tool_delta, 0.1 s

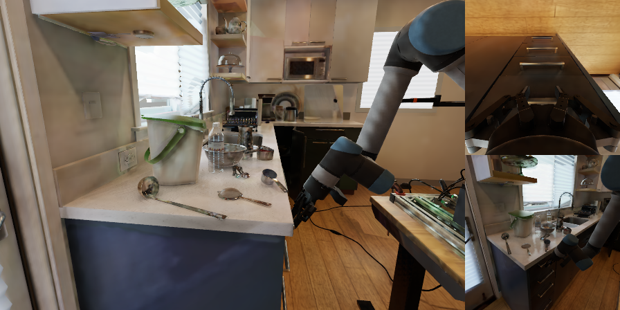R 203 385 722, -49 87 7, -14 0 -99, 58. Camera 294, 0 23 97, 100 0 0

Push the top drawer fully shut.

R498499501500500500501
